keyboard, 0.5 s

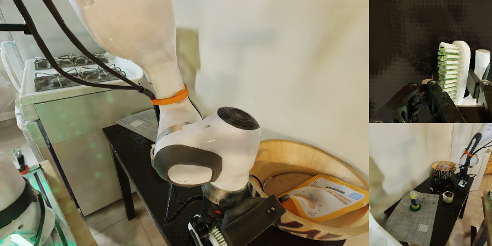R 92 485 251, 1 100 0, -86 0 -51, 40. Camera 515, 2 53 85, 100 -4 0

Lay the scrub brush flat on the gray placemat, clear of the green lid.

> a2 f1 w1 x40
